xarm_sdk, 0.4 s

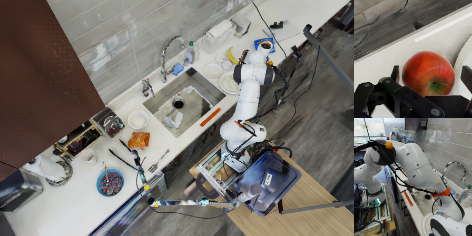R 318 -582 213, -3 2 -100, 41 91 1, 87. Camera -145 622 1713, 34 -30 -89, -65 -76 0
arm.set_servo_cartesian([318.5, -581.5, 212.9, 179.6, -2.3, 156.1])
arm.set_gripper_position(843)

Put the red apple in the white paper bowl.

arm.set_servo_cartesian([324.6, -587.9, 210.3, 180.0, -0.3, 156.1])
arm.set_gripper_position(462)
